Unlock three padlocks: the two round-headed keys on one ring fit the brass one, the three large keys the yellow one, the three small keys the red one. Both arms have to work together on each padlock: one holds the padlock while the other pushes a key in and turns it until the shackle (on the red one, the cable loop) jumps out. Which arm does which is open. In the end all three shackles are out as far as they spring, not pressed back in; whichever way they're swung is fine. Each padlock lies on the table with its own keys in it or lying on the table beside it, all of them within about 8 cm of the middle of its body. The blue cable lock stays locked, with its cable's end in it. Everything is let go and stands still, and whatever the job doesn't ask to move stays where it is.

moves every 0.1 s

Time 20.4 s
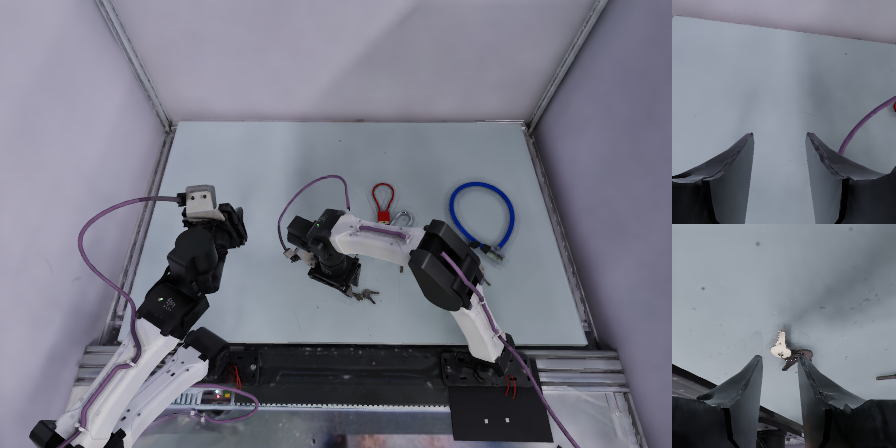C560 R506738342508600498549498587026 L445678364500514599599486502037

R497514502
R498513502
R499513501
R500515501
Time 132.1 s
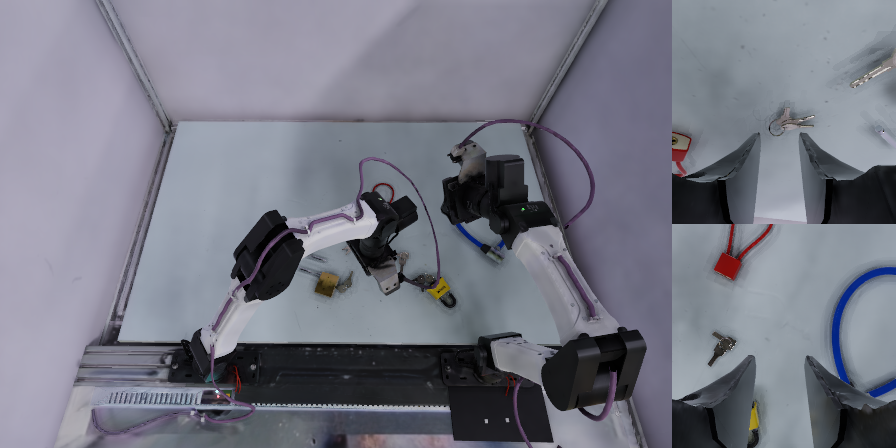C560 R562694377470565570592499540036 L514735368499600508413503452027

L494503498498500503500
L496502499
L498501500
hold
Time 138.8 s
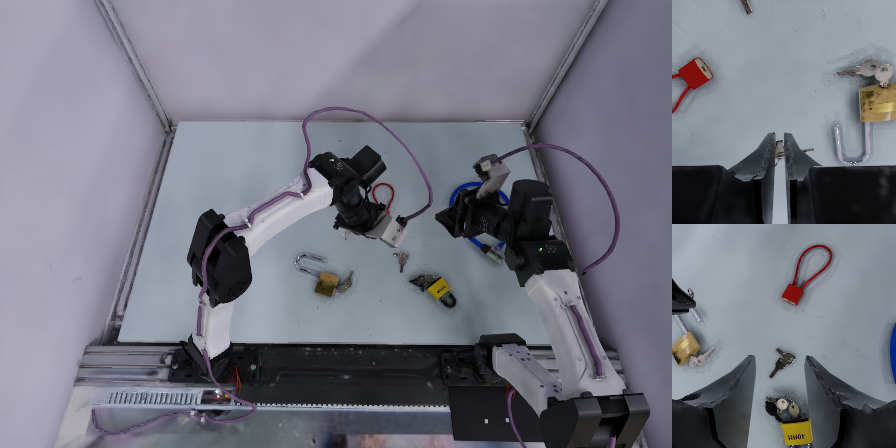C560 R555684366445538575584529546036 L513707365543590496452519415005

R461438471518486547500 L512417482481470467497
R463436470518486546500 L512414481479472466497
R466431469519487546500 L513410481478474465497
R467429467520487546500 L514405480476478464497
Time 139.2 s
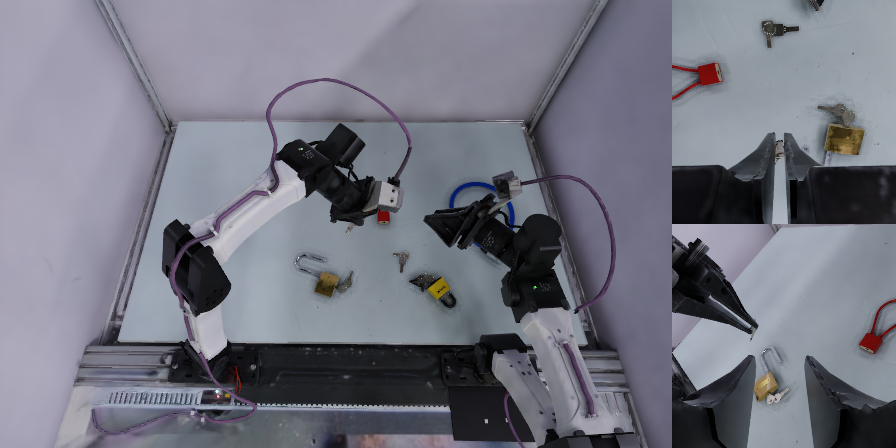C560 R545673357430500572561553559036 L514691362565576496483510402005

R469428465521488546500 L514400480475481463497
R473426465521490546500 L514394480474484463497
R480424467521494547500 L513388479473487462497
R487424474519497544500 L511382476472492463497
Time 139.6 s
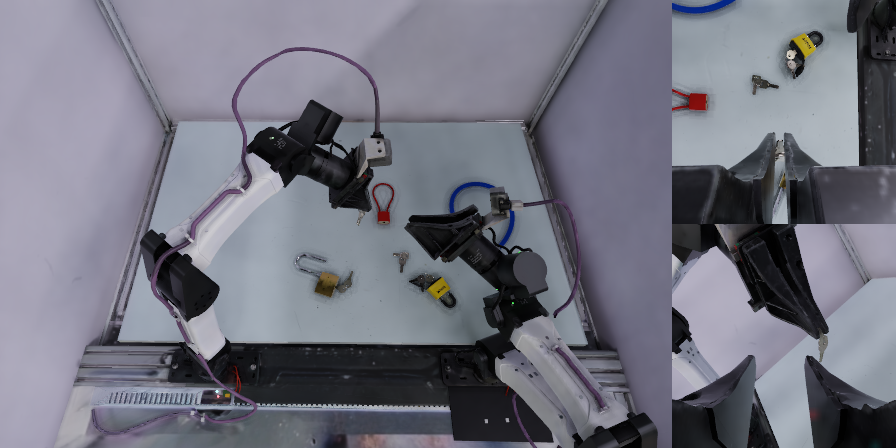C560 R532660346426463557528561575036 L517671361583555496504486401005

R492427482517500542500 L509379473472496464497
R497432494513503535500 L507378471472501466497
R500437499511504530500 L505381469472504468497
R503438506509505523500 L502399471476507474497
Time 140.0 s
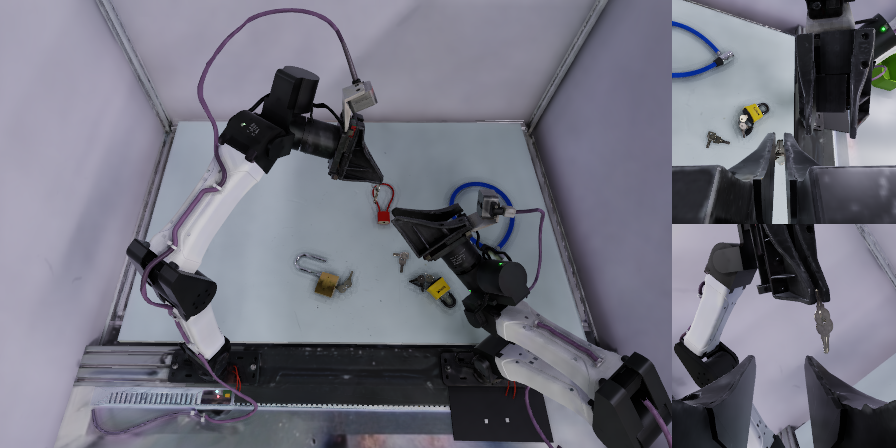C560 R525649345437442552510560579036 L520642357596527491502460408005

R504431509510505519500 L501417475479509480497
R505436508509504514500 L500444480486509487497
R504449507507502510500 L499463485492507492497
R504467503504501506500 L497475486496505495497
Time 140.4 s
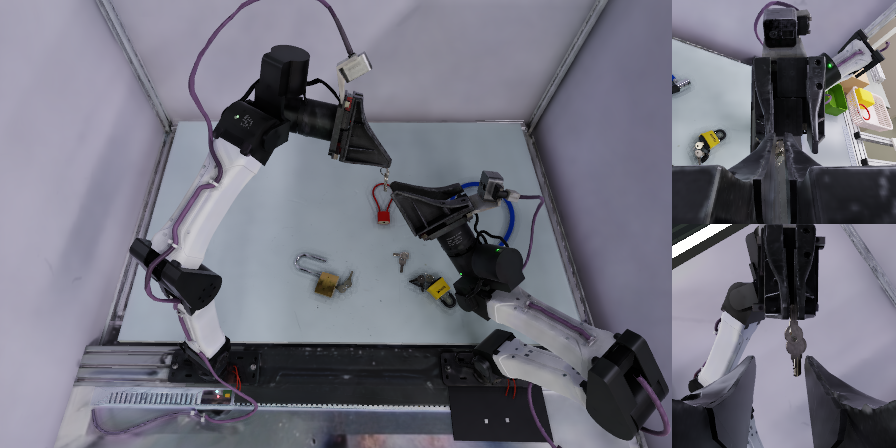C560 R523636348444434550506557582036 L522631355598515484494446416005

R504478501503501505500 L495477487500504495497
R505482499502501504500 L495477487502503495497
R505483500502501504500 L495477488504503495497
R505483499502501504500 L495479489504502495497
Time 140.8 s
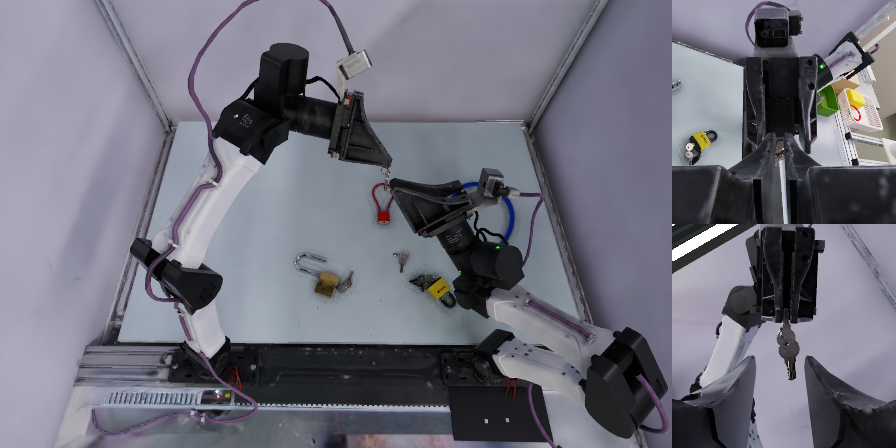C560 R523635349445433550506557582036 L521628353598513482492445417005

R505483499502501504500 L496483491504502496497
R505486499502501503500 L497492494
R503491500 L497495496
R502497500 L497496497
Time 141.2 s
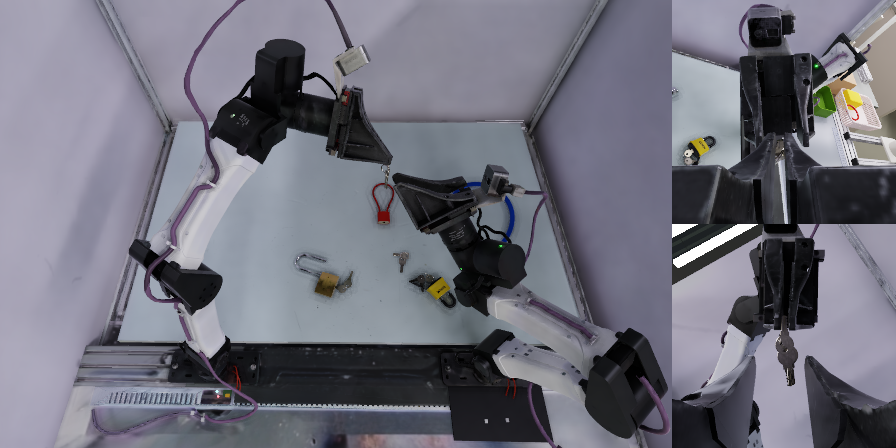C560 R524631348447431549505555583036 L521626352597511480489446416005

R501499500 L497496497
R501500500 L498497497
L498498498
hold
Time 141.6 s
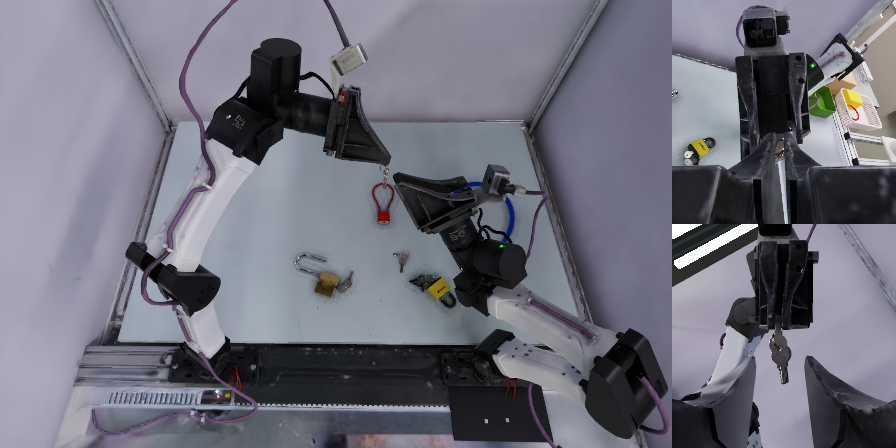C560 R524631348448430549504555583036 L520624351598510480488448416005

L501502502
L502503503
L502504503
L502503503
L502504503
L501504503
R496500500 L501504503
R493498500501499499500 L502504503
R492495501 L502504503
R490493503 L501503503
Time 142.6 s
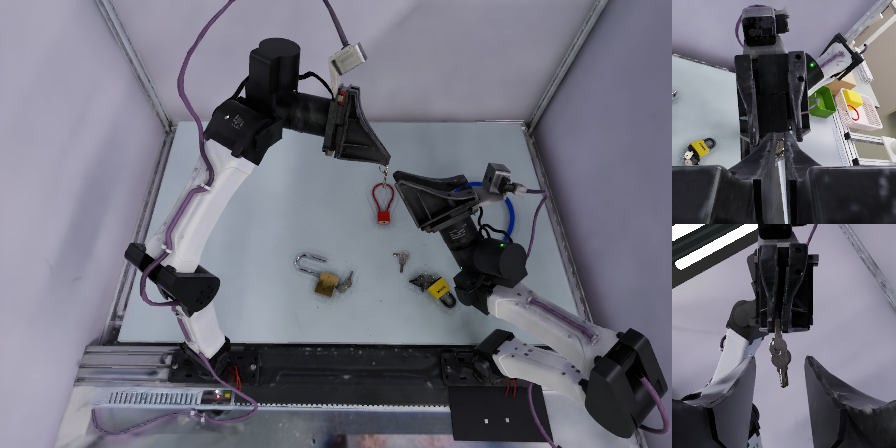C560 R524629348448430548504555584036 L520624351598510480488448415005

R490492503 L501503503
R489493505 L501503503
R490494505 L501503502
R491493504 L501502501
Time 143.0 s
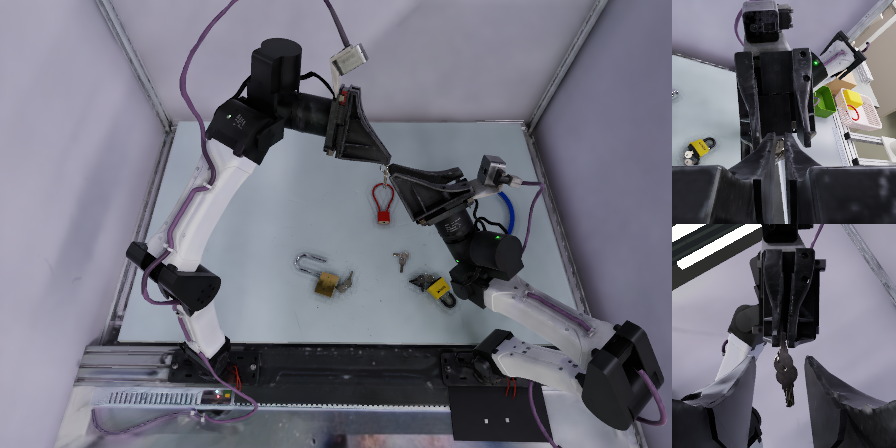C560 R522627350447430548503554584036 L520624352598510480489447416005

R493497503
R494500503
R495502502
R495502501
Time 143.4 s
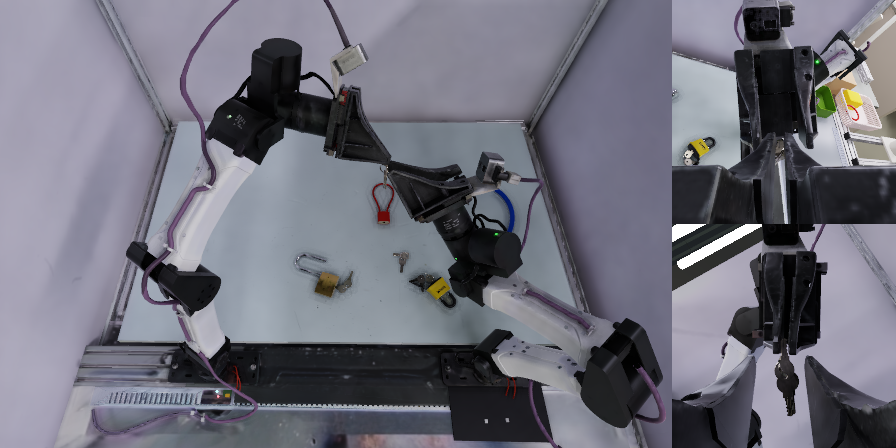C560 R521626350447430548503555584036 L520624352598510481489447416005

R496501501
R496501501
R497501501
R498501501
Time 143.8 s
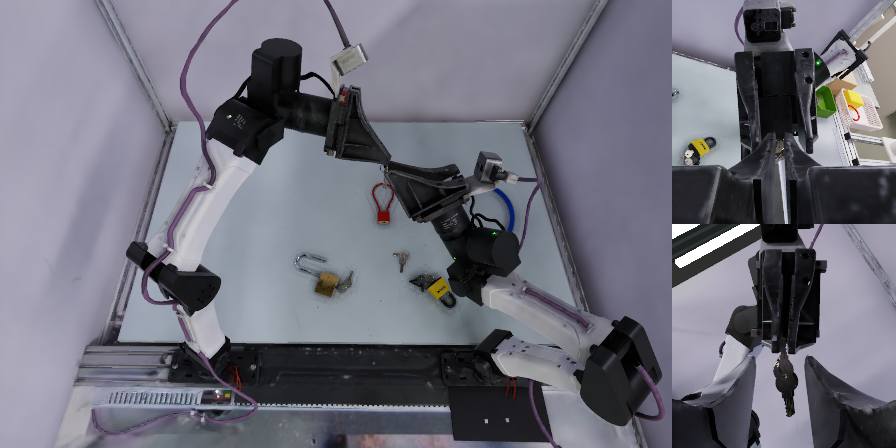C560 R520626351447430548504555584036 L520625352598511481489447416005

hold
hold
hold
R500500499500500501464
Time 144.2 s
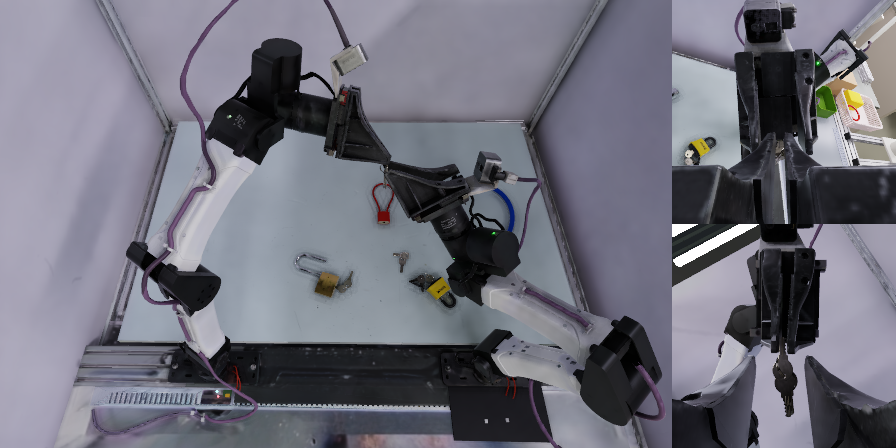C560 R520626351447430548505554584030 L520625352598511481489447416005

R500500499500500501464
R500500499500500501477
R500500498500499500487
R500500498500499500487
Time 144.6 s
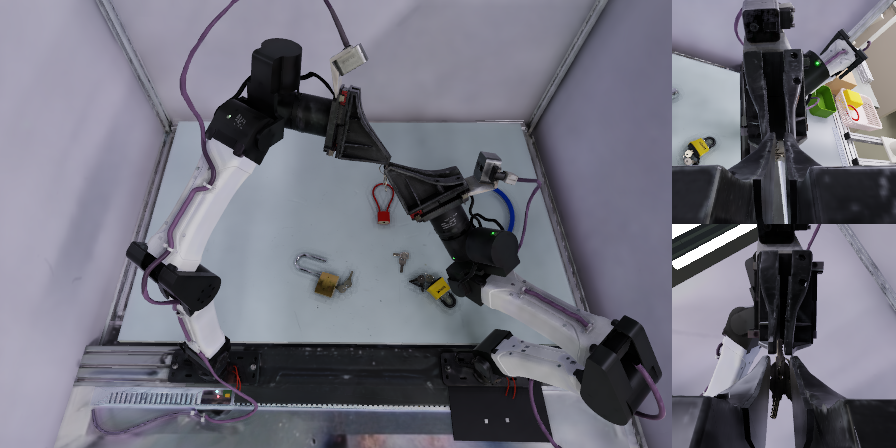C560 R520626351448430549505555583014 L520625352598511481489447416005

R500500498500499500487
R500500498
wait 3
R500500499500500500514
R501500499500500500510
R501500499501500500509
R502501501502501500500
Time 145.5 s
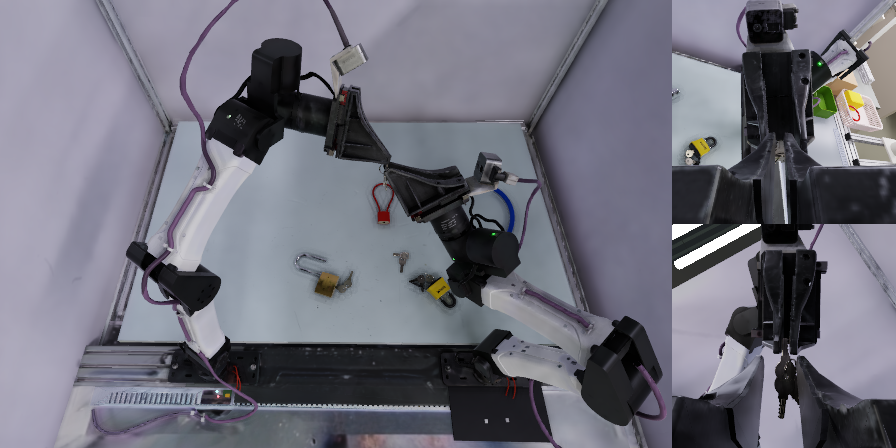C560 R520626351448430548504555584024 L520625352598511481490447416005

R502503502
R502503501
R502503501
R502503501
R502503501
R502504501
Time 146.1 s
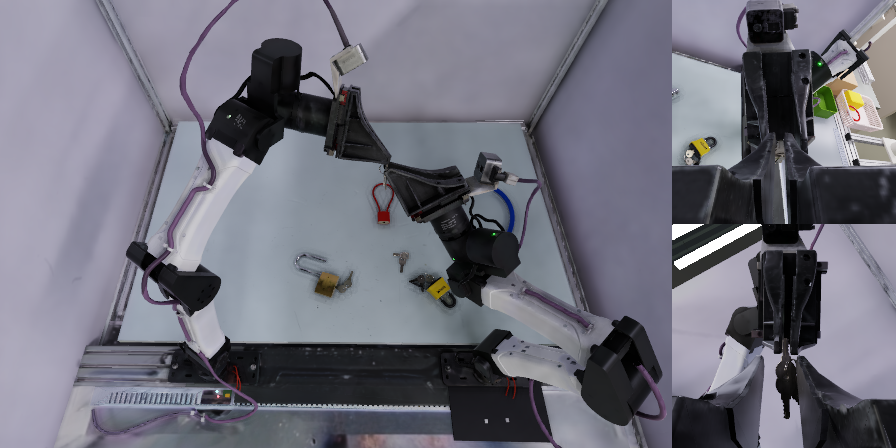C560 R520626351448430548504554584024 L520625352598511481490447416005

R501503500
R501503501
R500503501
R500503501
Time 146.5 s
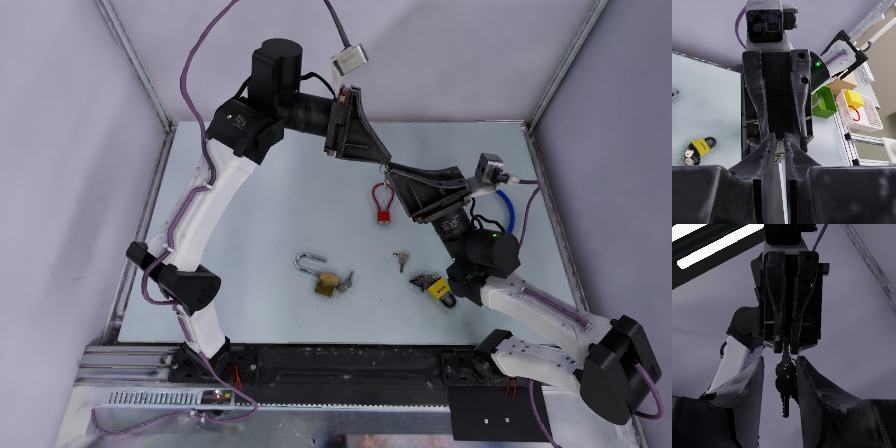C560 R521626350448429547504553585024 L520625352598511481489447416005

R499503501
R499502502
R499502502
R499502502
R499502502
R499502502
R499502502
R500502502
R500503502
R500503502499500499476
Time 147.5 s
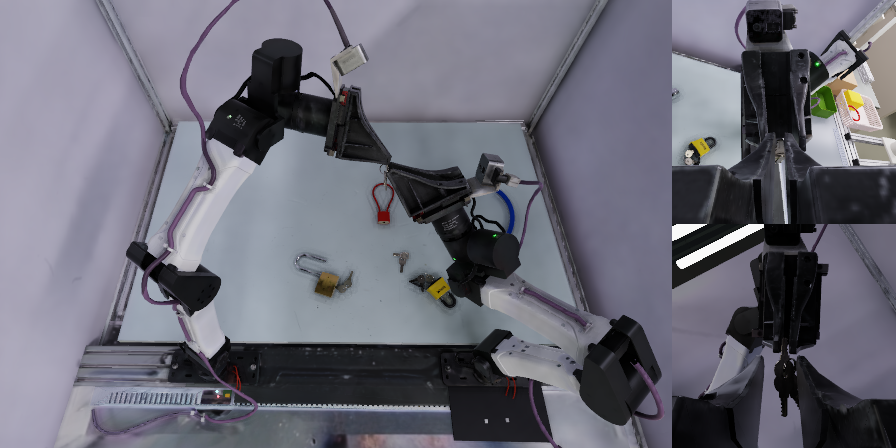C560 R521626351448429547505553585019 L520625352598511481489447416005

R499503501499499499476
R499501500499499500486
R499501500499499500487
R499501500499499500487
R499501500499499500487
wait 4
L500500501500499500520
L500500501500499500520
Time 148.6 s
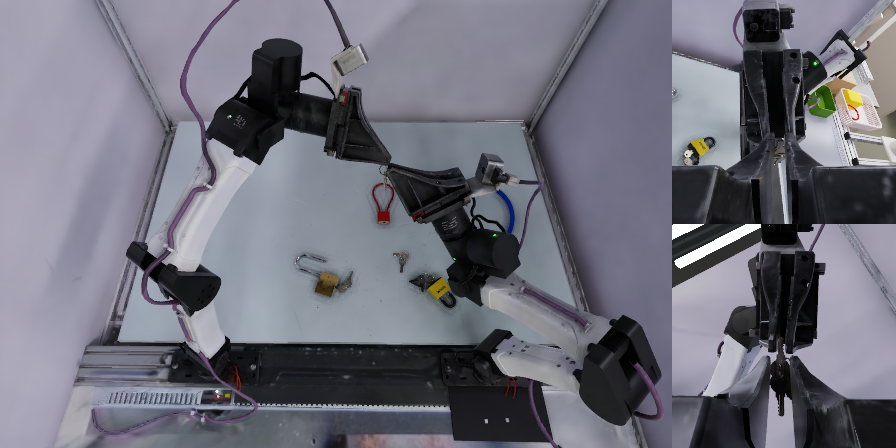C560 R521627351448429548505553585014 L520625351598511480489447416014

L500500501500500500518
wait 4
L498500501
L496500502
L487499503
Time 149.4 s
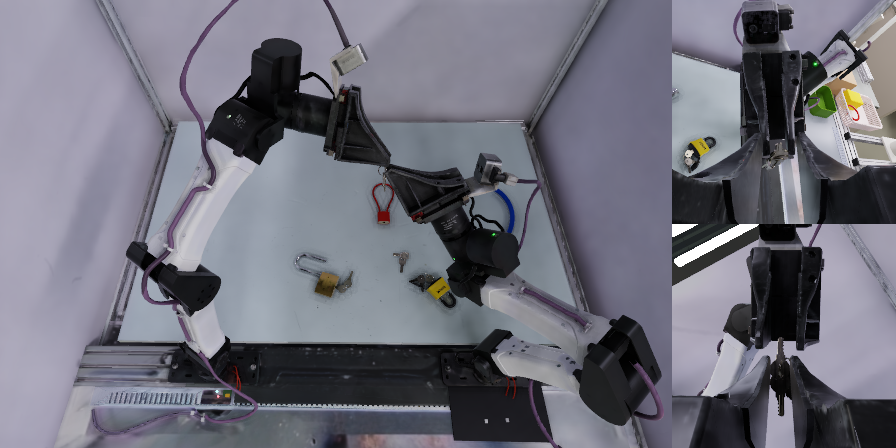C560 R520627351447430548504554584014 L520625352598511481489447416024

L479498504
L475501504500499502539
L474505502499499503539
L484522505498493508528
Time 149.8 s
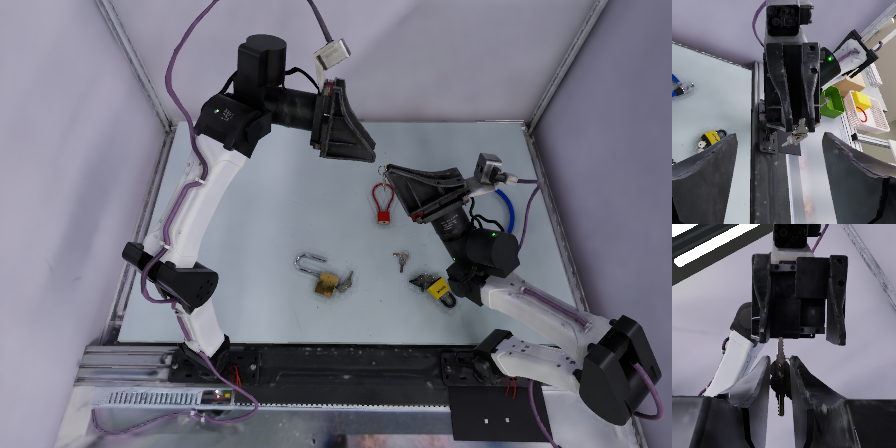C560 R520627351447430548504554584014 L514626357598512486495447415062

L493538510498487512500
L503556516497480517500
L509567524498474520500
L514571530499471522500
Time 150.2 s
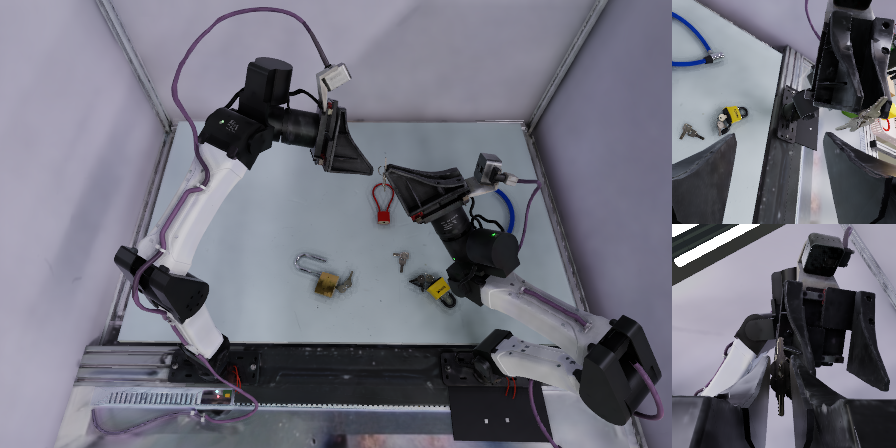C560 R520627351447430548504554584014 L514643362596528502518444419063

L517570535502470522500
L516566540503468521500
L515564542503467520500
L514564543503467520500
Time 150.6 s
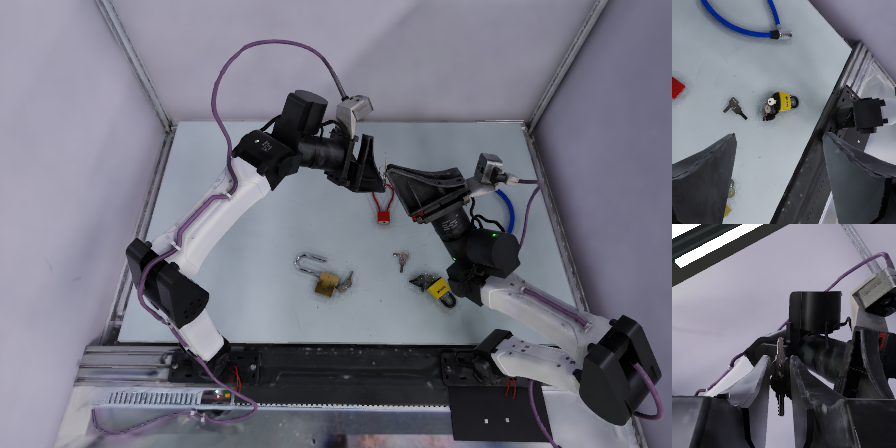C560 R521627351447429547504554584014 L519665370583549525550452428063

L515567545502466520500
L516573547501466521500
L516578546500465522500
L514578544500465522500
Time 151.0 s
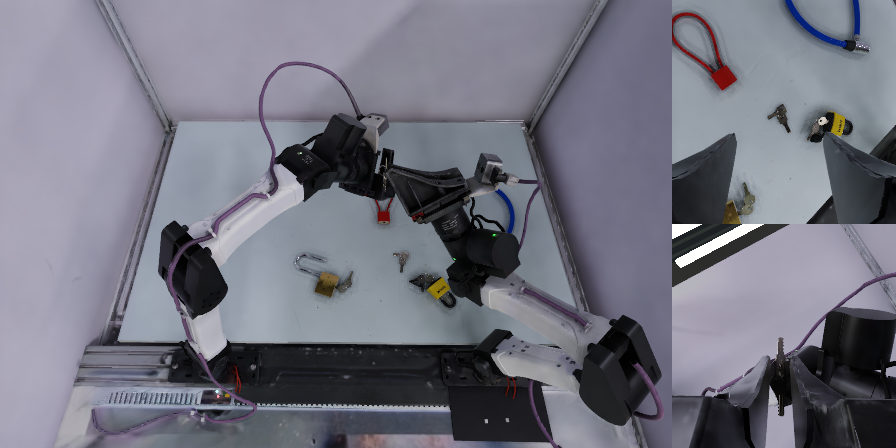C560 R521627351447429547504553584014 L524687380560566545577466446063

L513574543501465521500
L513566543502465520500
L513558543504465519500
L509555537503467519500
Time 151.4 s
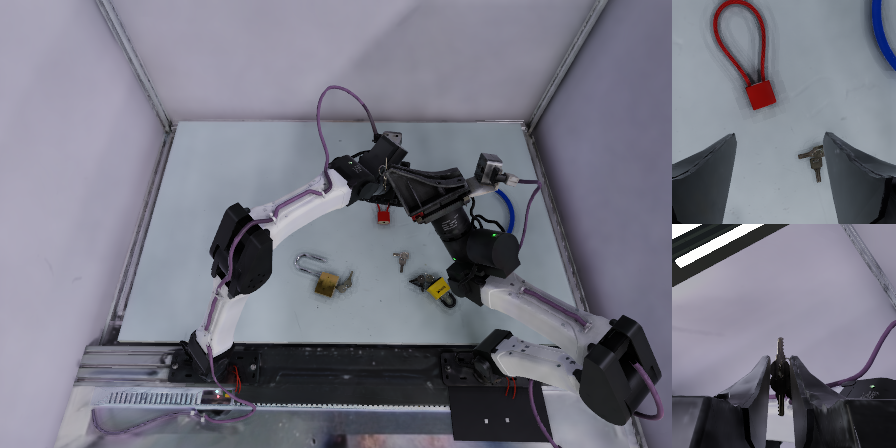C560 R521627351447429547504553584014 L530708390534575556593482468063

L504556530502469519500
L497555520500474517500
L492552512500479515500
L488542503500486511500
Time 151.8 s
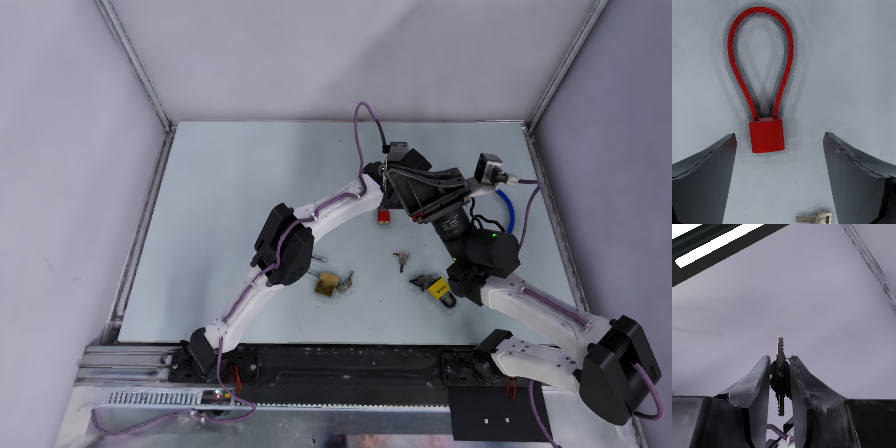C560 R521627351447429547504553584014 L534728399507578562600497492063

L490531499501491507500
L493515499502494504500
L496509499502496503500
L498503500503497502500
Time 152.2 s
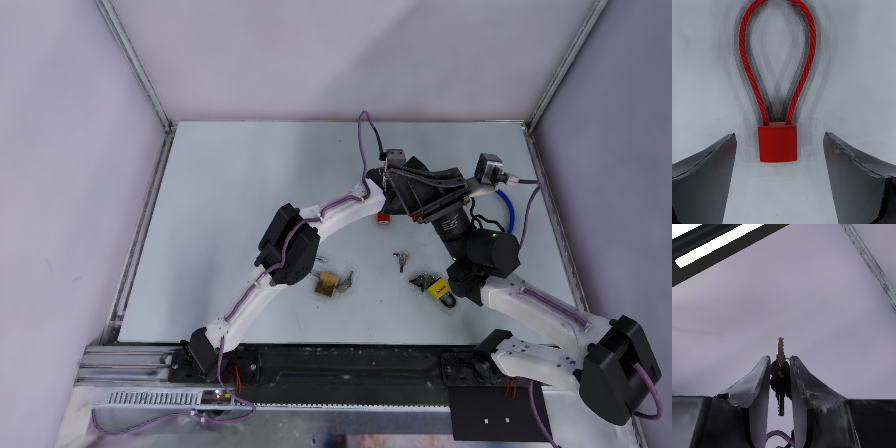C560 R521627351447429547504553584014 L532733399502579561600500496063

L499502500503497502500
L499503499502497502500
L498503499502497503500
L498503498501498502500
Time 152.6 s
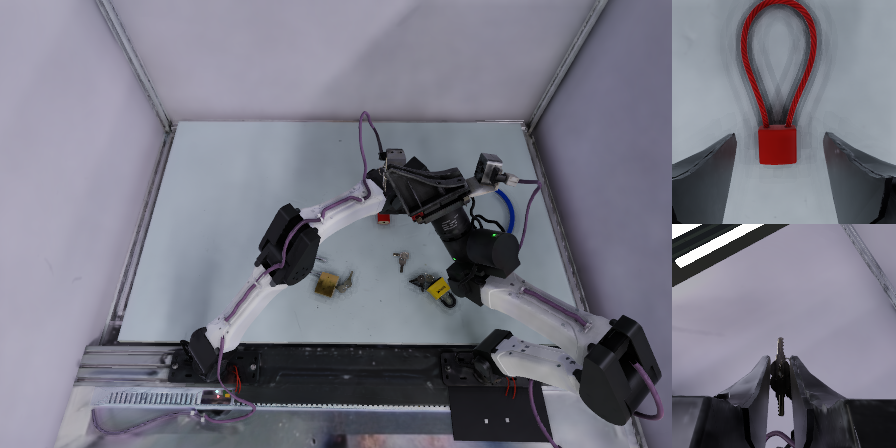C560 R521627351447429547504553584014 L532733400501578563600501498063

L499503498
L498504498
L498505499
L498505499
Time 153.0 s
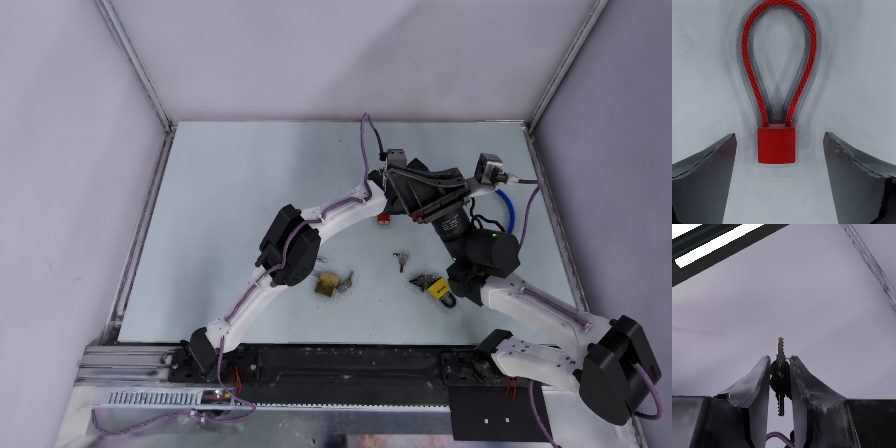C560 R521627351447429547504553584014 L532732400500577564600501499063

L498505499
L498503499
L499501499
hold
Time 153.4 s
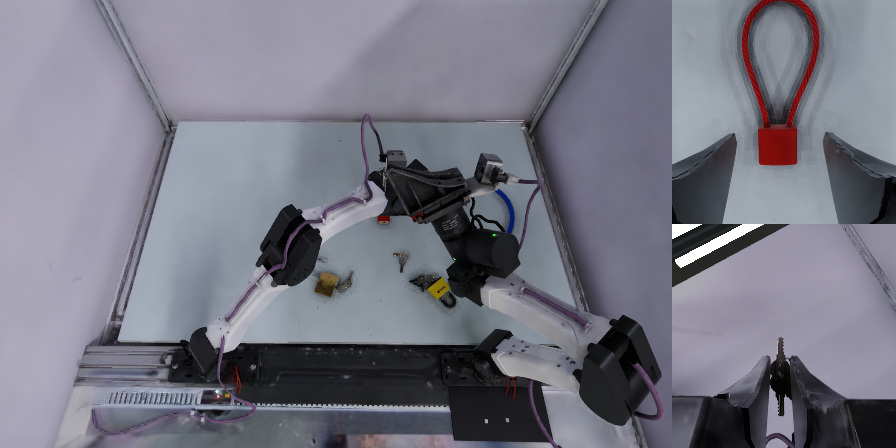C560 R521627351447429547504553584014 L532734399499577563600502499063

hold
hold
hold
hold
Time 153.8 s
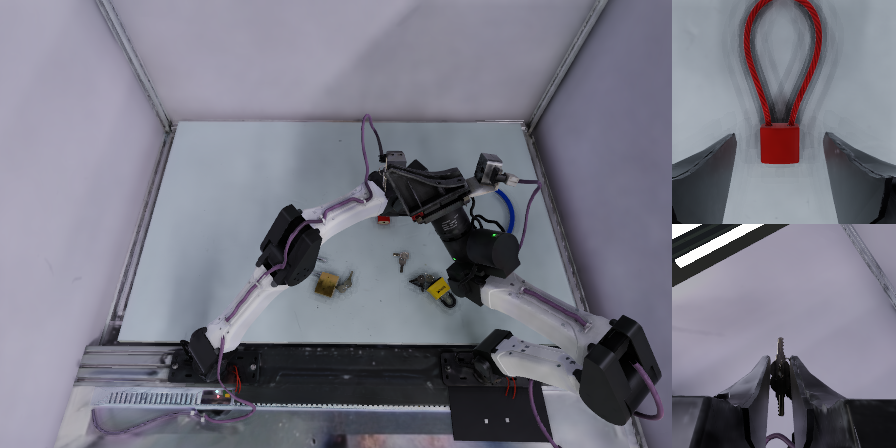C560 R521627351447429547504553584014 L531734399499578563600503499063

hold
L501501499500501500483
L502504498500502500483
L501508498500502500487
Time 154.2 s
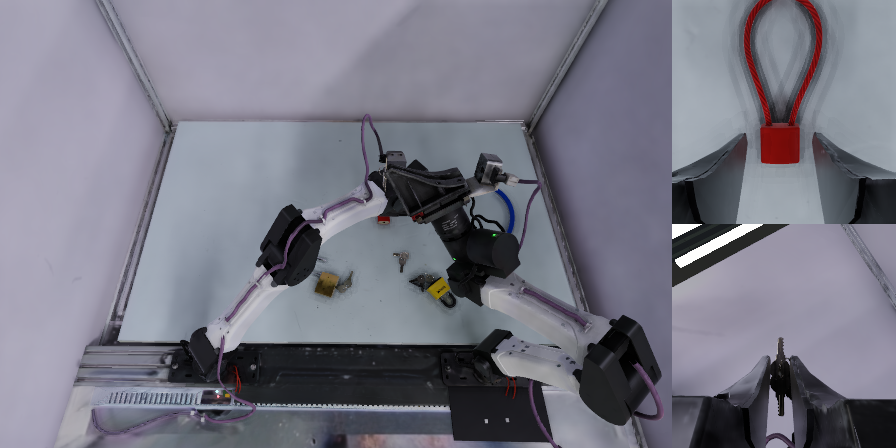C560 R521627351447429547504553584014 L531734399499578563600503499047

L501511499
L502513499
L504509501
L504510502
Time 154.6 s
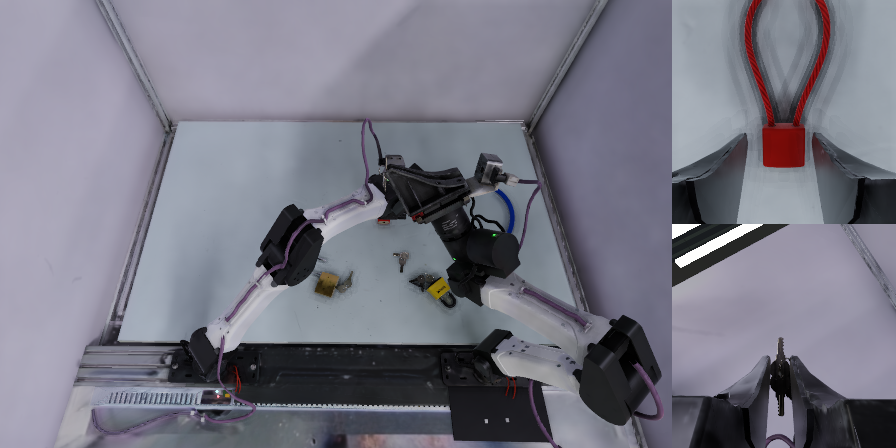C560 R521627351447429547504553584014 L531737399498578562600504499046

L504510501
L503509501
L504508501
L503506501
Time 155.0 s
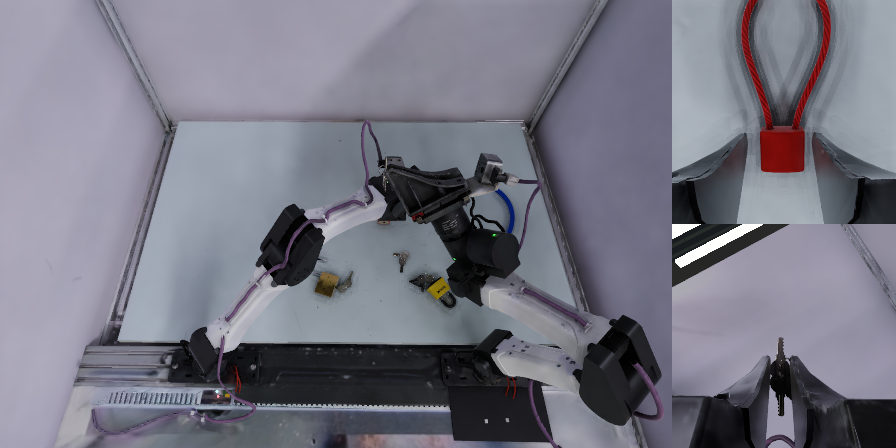C560 R521627351447429547504553584014 L531739399498578563600503499046

L503506500
L502506500
L502505500
L502504500
